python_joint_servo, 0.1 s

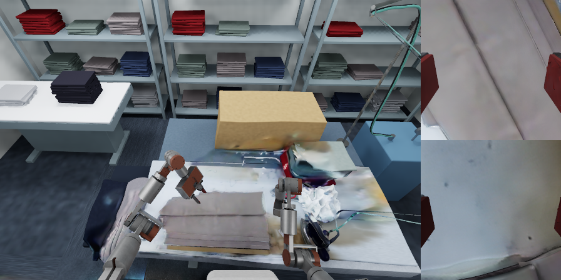R joints 140 -100 -81 -72 -28 115 100, 549 -325 71, 5 -20 -98, -93 35 -12, 73. L joints -145 -92 127 -73 -64 107 62, 546 128 224, -22 -45 -86, -90 44 0, 62. Camera -53 67 1291, 69 1 -72, 0 -100 -1
right.servo_j([2.440, -1.741, -1.421, -1.253, -0.483, 2.014, 1.742])
right.gripper.move(0.073)
left.servo_j([-2.534, -1.599, 2.213, -1.282, -1.109, 1.873, 1.088])
left.gripper.move(0.062)

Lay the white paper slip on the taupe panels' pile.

right.servo_j([2.301, -1.752, -1.311, -1.450, -0.451, 2.068, 1.929])
right.gripper.move(0.074)
left.servo_j([-2.532, -1.603, 2.216, -1.281, -1.110, 1.873, 1.091])
